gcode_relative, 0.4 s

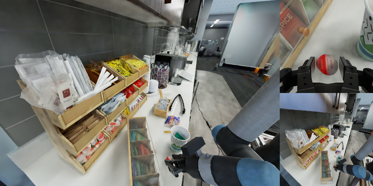R 415 237 40, 63 -27 -73, -47 -88 -8, 40. Camera 418 536 504, 42 -77 -47, -87 -49 2

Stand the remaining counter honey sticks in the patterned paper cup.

G91 G1 X0.5 Y-0.1 Z15.4 A0.1 B-0.1 C0.1 S39.7
